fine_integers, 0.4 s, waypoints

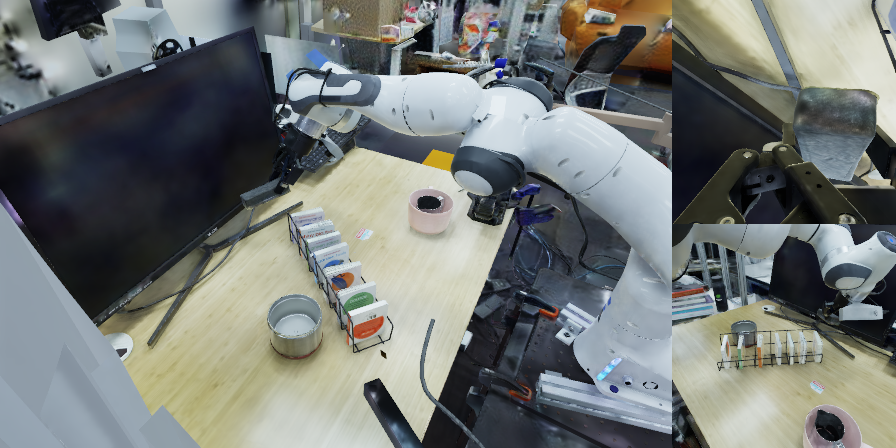R 846 21 159, 29 46 -84, -83 56 2, 52. Camera 189 731 798, 42 -65 -63, -84 -55 0
84560,2065,15904,-12208,23107,3865,5248

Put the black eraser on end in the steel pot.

79461,7366,20757,-7714,28029,4836,1211
